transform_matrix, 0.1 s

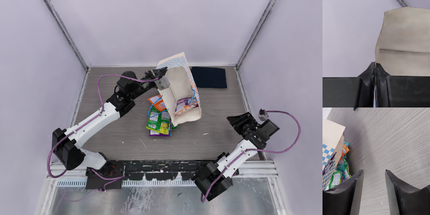R 213 -368 173, 88 8 -47, -31 -66 -68, 35. L 348 -22 416, 56 -82 10, -51 -44 -74, 3. Camera -165 -12 972, 50 1 -87, 0 -100 -2
right matrix: 0.366 -0.308 0.878 0.213 -0.744 -0.664 0.077 -0.368 0.559 -0.681 -0.472 0.173; gripper: 0.035
left matrix: -0.651 -0.507 0.564 0.348 -0.366 -0.441 -0.819 -0.022 0.665 -0.740 0.102 0.416; gripper: 0.003

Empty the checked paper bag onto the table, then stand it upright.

right matrix: 0.365 -0.306 0.879 0.213 -0.742 -0.665 0.077 -0.368 0.562 -0.681 -0.471 0.173
left matrix: -0.651 -0.521 0.552 0.344 -0.283 -0.508 -0.814 -0.005 0.704 -0.686 0.183 0.431; gripper: 0.000
